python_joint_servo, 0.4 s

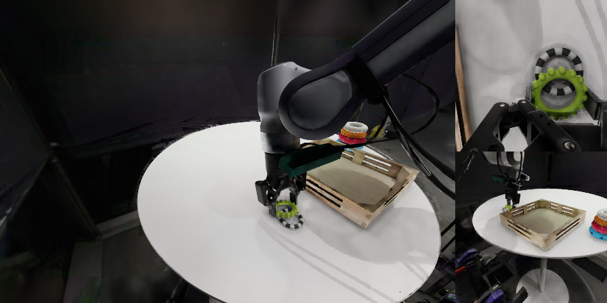R joints 12 30 15 -109 -2 125 33, 506 273 12, -26 2 -97, 7 100 0, 66. Camera 283 553 379, 77 -41 -49, -49 -87 -4
arm.servo_j([0.207, 0.525, 0.257, -1.897, -0.044, 2.183, 0.570])
arm.gripper.move(0.066)

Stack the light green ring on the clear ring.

arm.servo_j([0.203, 0.494, 0.262, -1.893, -0.035, 2.148, 0.567])
arm.gripper.move(0.025)
